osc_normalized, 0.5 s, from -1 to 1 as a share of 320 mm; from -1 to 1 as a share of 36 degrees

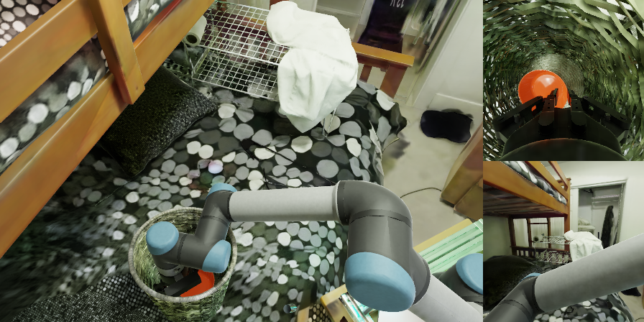R 727 -254 95, 0 12 -99, 97 26 3, 21. Camera 663 122 1193, -18 -56 -81, -95 30 0

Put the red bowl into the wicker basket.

[-0.063, -0.071, 0.282, -0.002, -0.005, 0.001, 0.51]
